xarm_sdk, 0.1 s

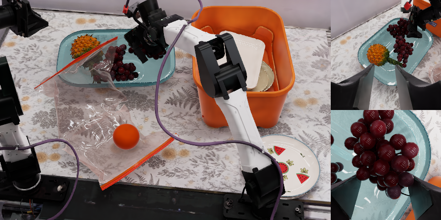R 496 47 87, 63 33 -71, 65 -72 24, 78. L 359 324 290, 74 -65 -19, -66 -76 2, 34. Camera -694 -139 1145, 66 8 -74, 12 -99 0
right.set_servo_cartesian([495.9, 46.7, 86.9, 161.0, -41.4, 55.0])
right.set_gripper_position(756)
left.set_servo_cartesian([358.5, 324.4, 290.4, 173.5, -78.8, -34.5])
left.set_gripper_position(329)

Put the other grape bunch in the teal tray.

right.set_servo_cartesian([497.8, 48.0, 78.5, 161.9, -42.2, 56.3])
right.set_gripper_position(850)
left.set_servo_cartesian([358.3, 324.2, 290.3, 173.3, -78.8, -34.5])
left.set_gripper_position(317)
